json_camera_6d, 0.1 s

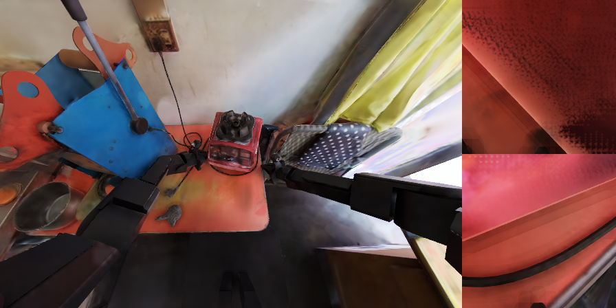R 155 62 709, -65 -23 72, 66 -64 38, 0. L -105 3 729, 73 -23 64, 61 65 -46, 0. Base. Camera 1381, 0 -50 -86
{"right": {"position": [0.155, 0.062, 0.709], "rotation": [-0.377, -0.728, -0.573, 0.661, -0.645, 0.384], "gripper": 0.000}, "left": {"position": [-0.105, 0.003, 0.729], "rotation": [0.307, -0.726, -0.616, 0.608, 0.647, -0.460], "gripper": 0.000}, "base": [0.000, 0.000, 0.000]}

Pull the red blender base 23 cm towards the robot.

{"right": {"position": [0.156, 0.060, 0.710], "rotation": [-0.382, -0.728, -0.569, 0.664, -0.644, 0.379], "gripper": 0.000}, "left": {"position": [-0.107, 0.001, 0.729], "rotation": [0.309, -0.725, -0.615, 0.608, 0.648, -0.458], "gripper": 0.000}, "base": [0.000, 0.000, 0.000]}
